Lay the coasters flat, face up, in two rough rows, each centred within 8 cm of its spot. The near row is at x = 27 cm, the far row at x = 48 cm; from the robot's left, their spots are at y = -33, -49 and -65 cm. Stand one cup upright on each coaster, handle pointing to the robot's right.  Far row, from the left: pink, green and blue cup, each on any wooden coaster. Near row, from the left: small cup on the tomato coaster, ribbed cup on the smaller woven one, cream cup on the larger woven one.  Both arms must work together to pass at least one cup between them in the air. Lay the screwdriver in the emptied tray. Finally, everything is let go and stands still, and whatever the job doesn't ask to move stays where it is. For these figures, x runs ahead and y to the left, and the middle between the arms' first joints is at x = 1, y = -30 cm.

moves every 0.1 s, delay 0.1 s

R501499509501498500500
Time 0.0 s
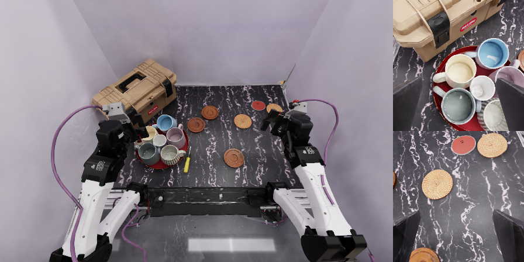C559 R585657356512539591597516481091 L430642343484536592598494519092

R501498518502497500500
R502506533499493499500
R503512545497490498500
R504521558493485497500
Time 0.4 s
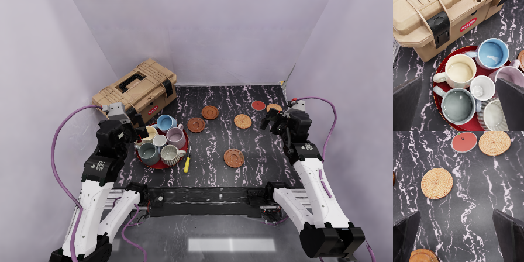C559 R586663362509546589597516482091 L430642343484536592598494519092

R503522566492481496500
R502515577495477496500
R502511583497475495500
R503509587499474494500
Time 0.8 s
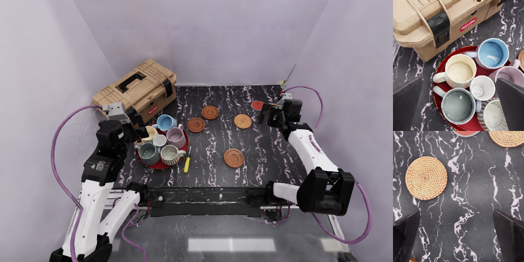C559 R589680380496564577599513494091 L430642343484536592598494519092

R504511588499473493500
R504516586498473492500
R505520582495474492500
R504523573493475491500
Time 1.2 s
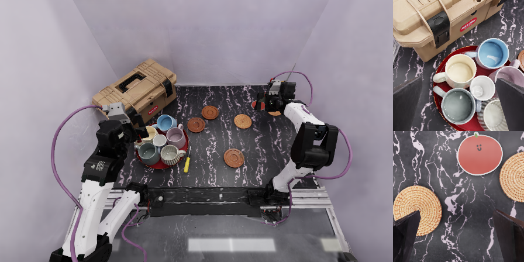C559 R590687404484568571599509513091 L430642343484536592598494519092

R504526565492476491500
R503523549492480492500
R501520536492482494500
R499513520493486496500
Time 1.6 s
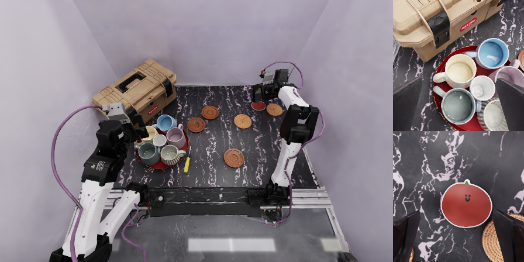C559 R593696428477574563595503531091 L430642343484536592598494519092

R498506511494489497500
R497502501495492499500
R497498498497495500500
R497497496498496500500
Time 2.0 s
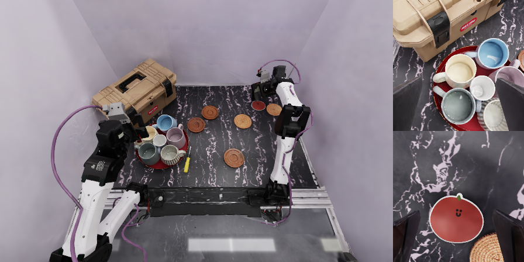C559 R594700433474578557592502539091 L430642343484536592598494519092

R497496498500497500500
R497495500501497500500
R498494502
R498494502
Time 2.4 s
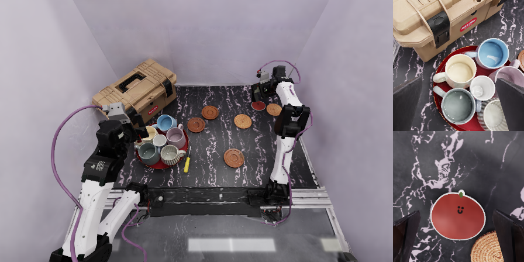C559 R594700432474579555592502540091 L430642343484536592598494519092

R498494502
R499496502
hold
hold
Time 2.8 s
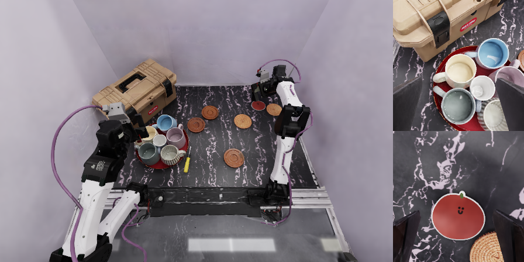C559 R593699432473578556591502542091 L430642343484536592598494519092

hold
R500507501
R501513502
R501525503
R501536504
R500538503
R501534502
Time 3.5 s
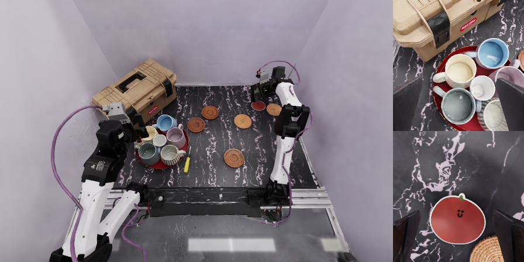C559 R593703432473578556591502542091 L430642343484536592598494519092

R501525503
R501518503
R501515503
R500518501
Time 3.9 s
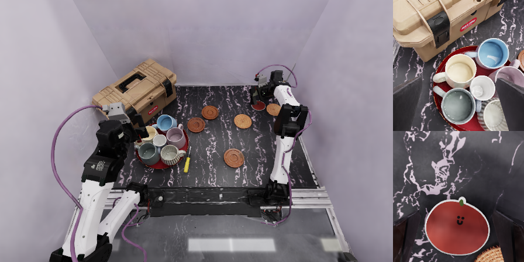C559 R593708433473578556591502542091 L430642343484536592598494519092

R500517499
R500516499
R501513499
R500512500
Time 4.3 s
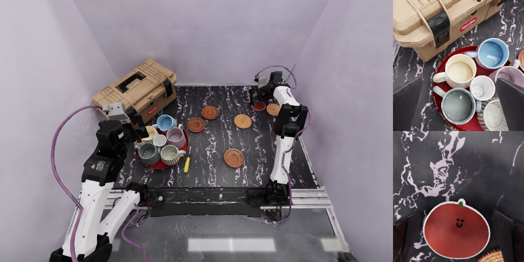C559 R593709433473578556591502542091 L430642343484536592598494519092

R500513499
R500513499
R501512498
R500508499
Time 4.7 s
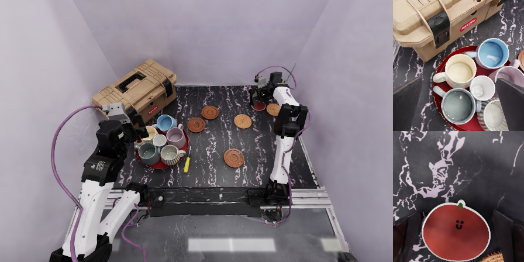C559 R593710433473578557591502542091 L430642343484536592598494519092

R500506498
R500506497
R500506496
R500506496497500501500
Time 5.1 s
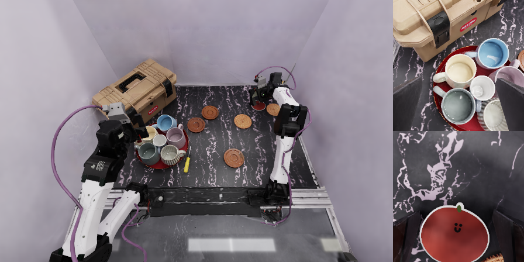C559 R593711434473577558591501542091 L430642343484536592598494519092

R499506496497500501500
R500506496497500501500
R498506496497500501500
R499505496
R499505496
R499505496
R500502493
R501499490
R503500486
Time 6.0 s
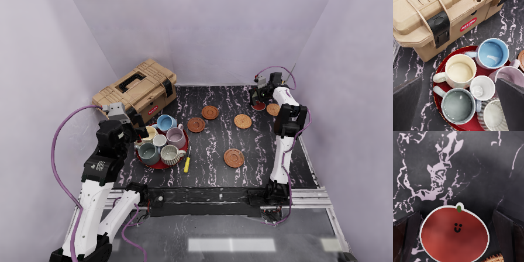C559 R593711434473577558591501542091 L430642343484536592598494519092

R504500482
R506500479
R507500477497501500500
R508500476495502500500
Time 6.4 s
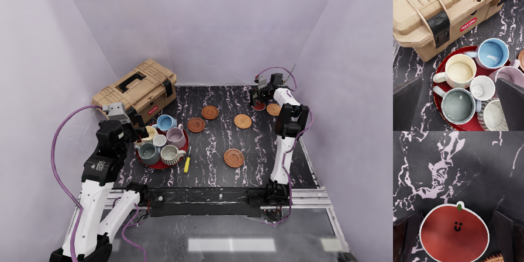C559 R593711433471575559590501544091 L430642343484536592598494519092

R509500476495502499500
R509500478495503499495
R508500479494503499495
R508500481494503499487
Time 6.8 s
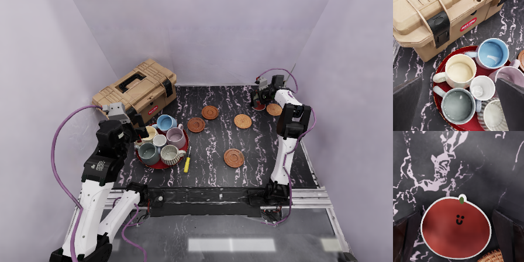C559 R594711431470574559589501545087 L430642343484536592598494519092

R507500483494503499490
R507500482494503499483
R506500482494503499484
R506497485494503499484
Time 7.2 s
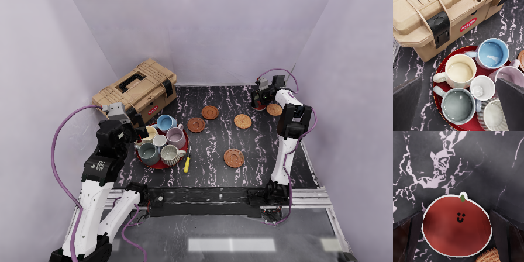C559 R594711431470574559589501545083 L430642343484536592598494519092

R507494487494503499484
R507486492494503499490
R508479498494504499490
R508473506496504499490
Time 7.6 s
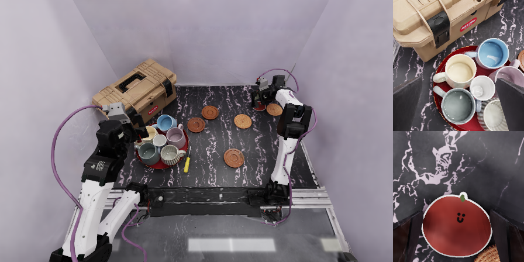C559 R594710429469577555589504545083 L430642343484536592598494519092

R509466513499504498490
R509464514502503497490
R509462514504503497490
R508465510505503497490
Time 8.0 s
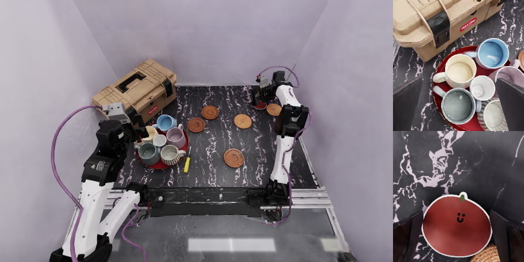C559 R595709431469580551590507544083 L430642343484536592598494519092

R507468509506502497490
R507471508506502497490
R507471510507502497490
R508470512509502496490
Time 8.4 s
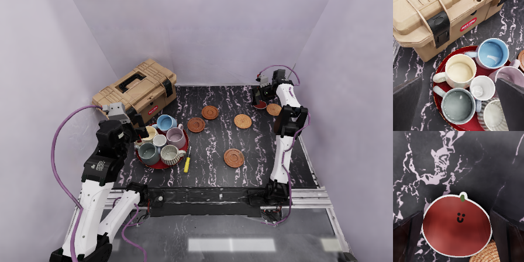C559 R595708430469581549590509543083 L430642343484536592598494519092

R508469513509502496490
R507469513509502496490
R506470512509502497490
R505474510508501498490
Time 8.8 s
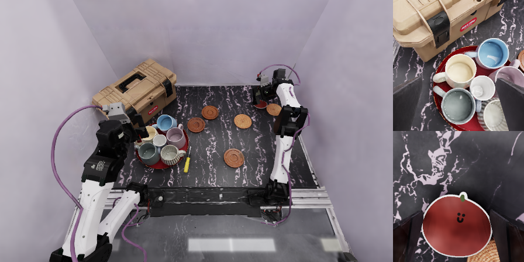C559 R596706431471581551590506543083 L430642343484536592598494519092

R503479506506501499490
R502482504505500499490
R500488502
R499497500
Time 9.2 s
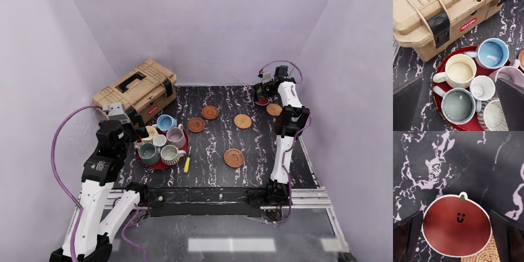C559 R597699434472578556591502542083 L430642343484536592598494519092

R499507498
R498512496497500501490
R498513496496500501490
R499511497497500501490
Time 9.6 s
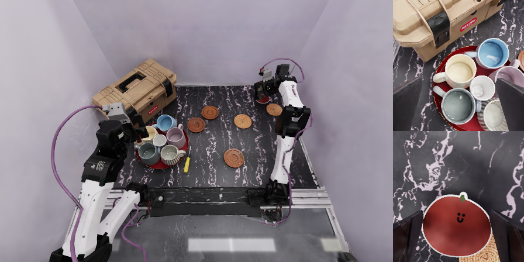C559 R597699434473577557591501542083 L430642343484536592598494519092

R499507498
R499507498
R499506498
R499506498
R499506498
R496500505504499500490
R493494512509499499490
R481492503510497499490
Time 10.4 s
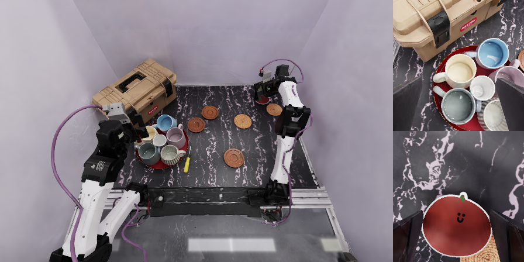C559 R597703433472578556591502542083 L430642343484536592598494519092

R472480495511496498490
R455468480511494498490
R441459473512492498490
R434461467511491499490
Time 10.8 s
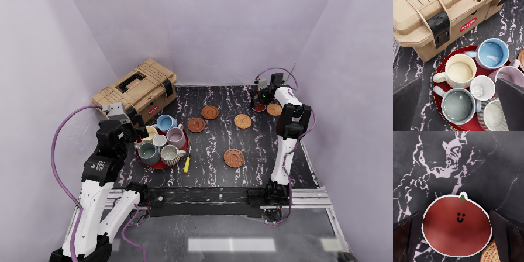C559 R587707423470580552589504545083 L430642343484536592598494519092

R433469464510491500490
R437478463508492500490
R439485460506493500490
R439486460506494500490
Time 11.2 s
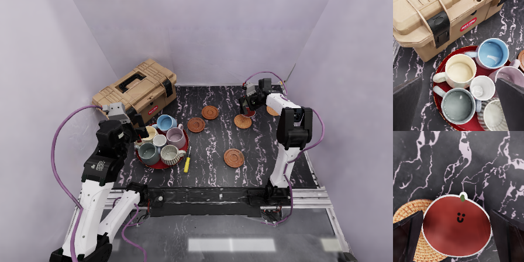C559 R569703409464579550584504554083 L430642343484536592598494519092

R438484459506494500490
R438483460506494500490
R439484460506494500490
R440486459506495501490
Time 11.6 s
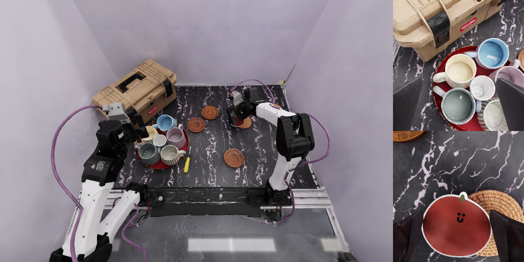C559 R547702390460579546578504562083 L430642343484536592598494519092

R441489457505495501490
R441490456504496501490
R441490458504496501490
R441490458504496501490
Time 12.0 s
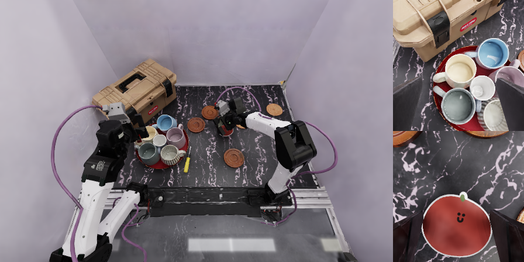C559 R528702373456580541572504570083 L430642343484536592598494519092

R441490458504496501490
R444492459504497501490
R445493461505497502490
R460503472504499502490
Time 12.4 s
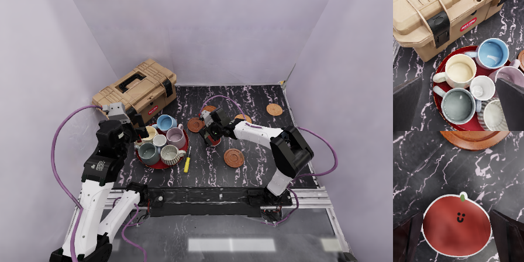C559 R512703360453580537566504575083 L430642343484536592598494519092

R474512483504501502490
R489518496504503501490
R496523504503504500490
R497521507503503500490
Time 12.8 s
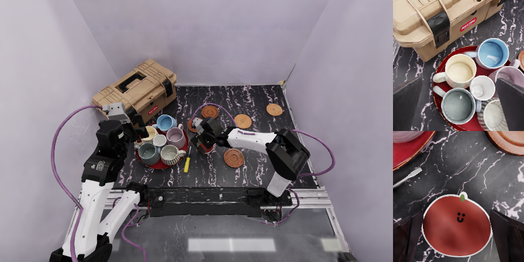C559 R504705352452580537564503577083 L430642343484536592598494519092

R496516506503502501490
R496511505504501501490
R496509505504501501490
R496507505503501501490
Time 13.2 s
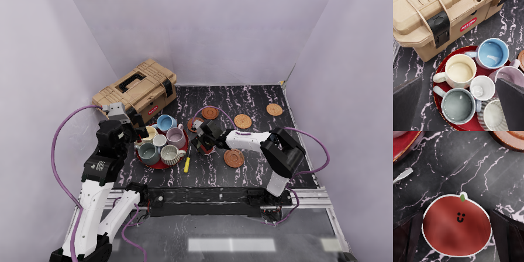C559 R504710353452579538565503576083 L430642343484536592598494519092

R497507504
R497505503502501500514
R498504503502501500509
R499504502502501499508
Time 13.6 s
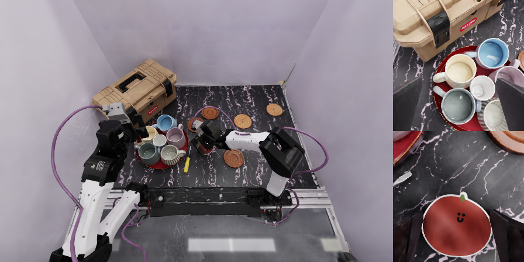C559 R503711353452579538565503576090 L430642343484536592598494519092

R499504502
R499504501
R499503500
R500503499
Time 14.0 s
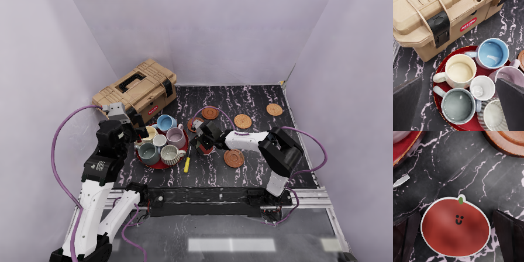C559 R503711354452578540566502575091 L430642343484536592598494519092

R501503499
R501502499
R501502498
R501502498
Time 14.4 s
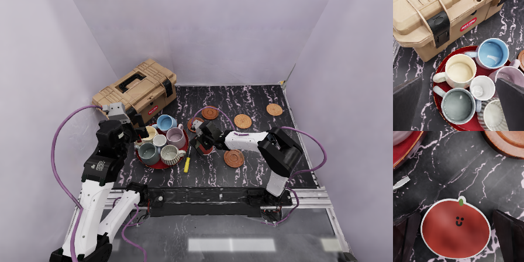C559 R503711354452578541566501575091 L430642343484536592598494519092

R501502498
R501502498
R501502498
R501502498
R499495500
R496487502
R496470503
R495453505
R504445517499500500500
R516442527499500499500
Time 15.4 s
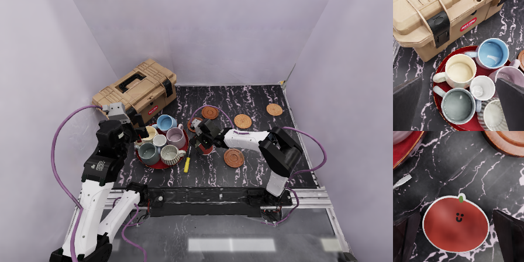C559 R503708354455581538566501575091 L430642343484536592598494519092

R539456541496500496500
R557470552494500493500
R566484556492498491500
R567497554489496489500
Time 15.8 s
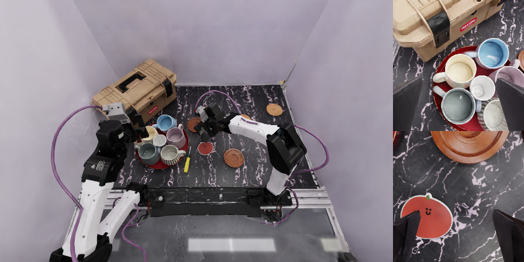C559 R513698368460584538570501571091 L430642343484536592598494519092

R565506550487494488495
R565504548487493488495
R564500548488493489494
R564497547488493489500
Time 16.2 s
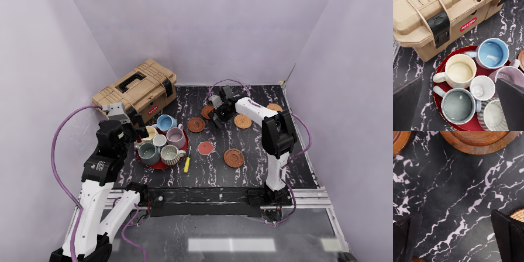C559 R534702387472592528572501570087 L430642343484536592598494519092

R557496538489494491500
R550496529489494492500
R538494513490494493500
R527491505492495495500
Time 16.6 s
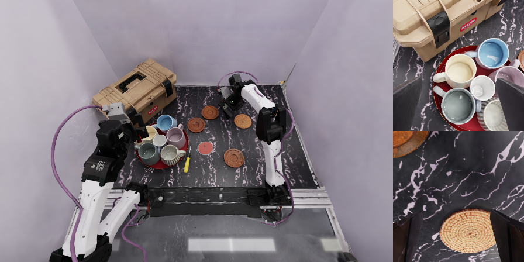C559 R550705404480596520571501570085 L430642343484536592598494519092

R518489496494496497500
R510487493496497498500
R507487494498497499500
R505487497
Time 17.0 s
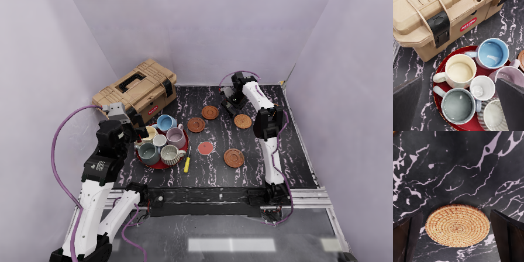C559 R554705405483598513569503572085 L430642343484536592598494519092

R505488499
R505487501
R504489501
R502491501
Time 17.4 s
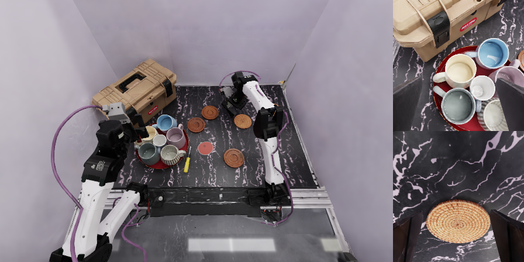C559 R555704404483598512568503573085 L430642343484536592598494519092

R502496500
R502497500
R501497501
R500497502
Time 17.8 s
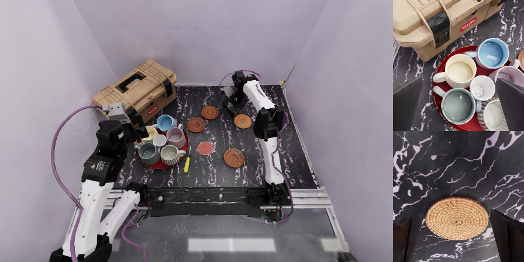C559 R555703404483598512567503574085 L430642343484536592598494519092

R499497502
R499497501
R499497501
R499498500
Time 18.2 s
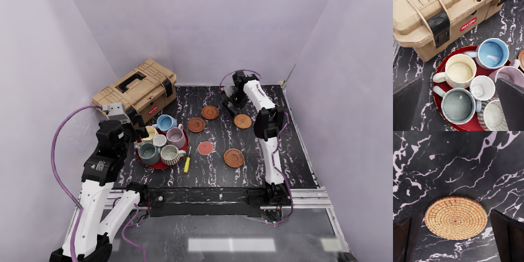C559 R556703404483598512568503574085 L430642343484536592598494519092

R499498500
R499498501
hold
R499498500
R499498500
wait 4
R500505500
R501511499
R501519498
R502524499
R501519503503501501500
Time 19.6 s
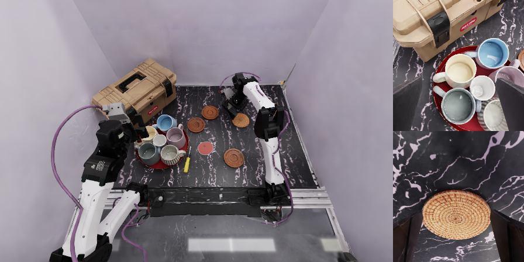C559 R556707403483598510568504574085 L430642343484536592598494519092

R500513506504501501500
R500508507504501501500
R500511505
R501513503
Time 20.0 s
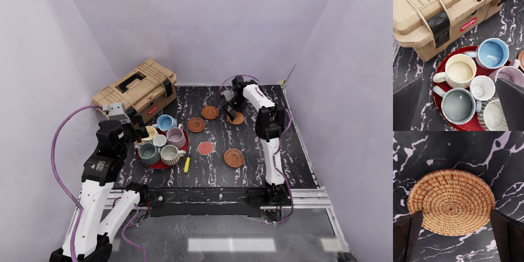C559 R556710403483598513568502574085 L430642343484536592598494519092

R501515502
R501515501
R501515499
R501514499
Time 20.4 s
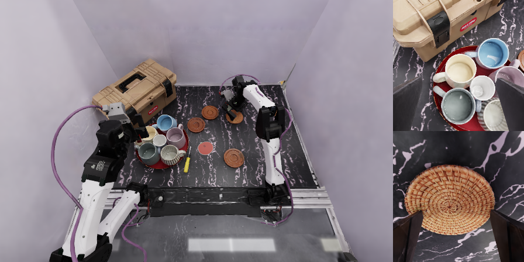C559 R556710404482597514568501574085 L430642343484536592598494519092

R501514499
R501514499
R501514499
R501514499
R501514499
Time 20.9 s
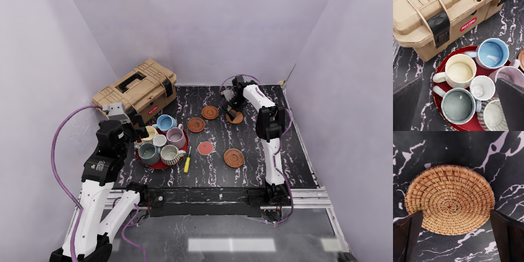C559 R556710404482597515568501574085 L430642343484536592598494519092

R501513499
R501513499
R501513499
R501513498
R501513498
R504508496
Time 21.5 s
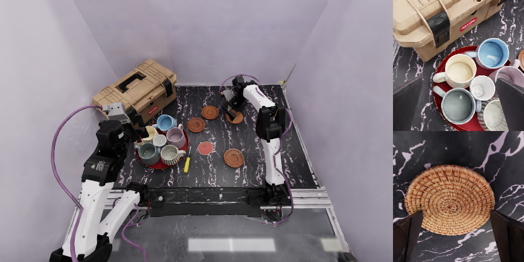C559 R556710404482597515568501574085 L430642343484536592598494519092

R507503493
R511503487
R515503480
R518503473496500498500
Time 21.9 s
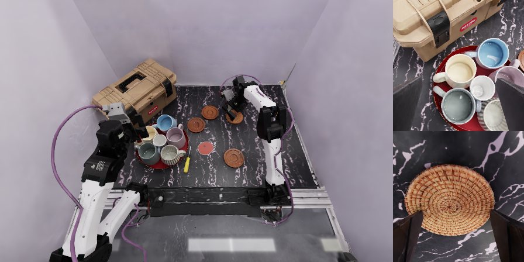C559 R556710404481597517568501573085 L430642343484536592598494519092

R519504469495500498500
R517504469495500498500
R516504469496499498500
R515503469497499497500
